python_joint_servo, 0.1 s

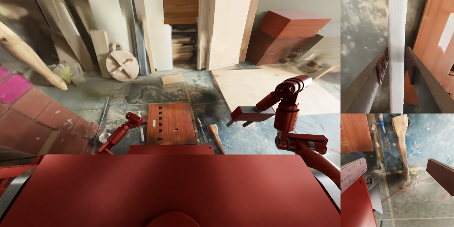R joints 140 -59 -101 -101 50 141 26, 372 -410 385, 0 1 -100, -1 -100 -1, 94. L joints -100 -100 116 -71 11 77 -46, 487 281 99, 18 4 -98, 30 -95 2, 24. Torso joints 160. Base. Camera 115 2 928, 53 0 -85, 0 -100 0
right.servo_j([2.452, -1.021, -1.761, -1.759, 0.875, 2.469, 0.446])
right.gripper.move(0.094)
left.servo_j([-1.748, -1.748, 2.024, -1.246, 0.196, 1.344, -0.808])
left.gripper.move(0.024)
torso.move(0.160)
base.move(0.000, 0.000, 0.000)

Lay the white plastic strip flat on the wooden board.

left.servo_j([-1.807, -1.795, 2.096, -1.059, 0.197, 1.235, -0.804])
left.gripper.move(0.000)
